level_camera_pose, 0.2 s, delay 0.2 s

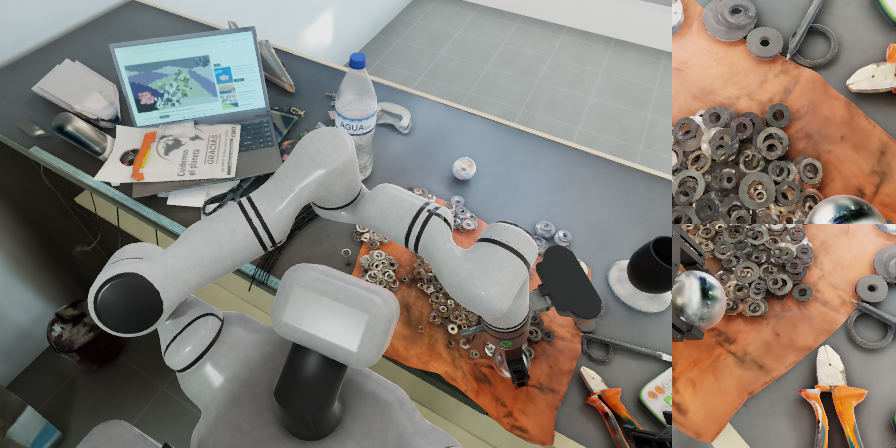R 432 637 144, -12 91 41, 96 0 28, 61. L 272 670 248, 34 94 6, 15 0 -99, 55. Camera 711, 0 79 61, 100 1 0
R608659286488591541596500528061 L568668312534594506515500401055

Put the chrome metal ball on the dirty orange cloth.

R608659286488591540596500528062 L569671311534594504511500401062
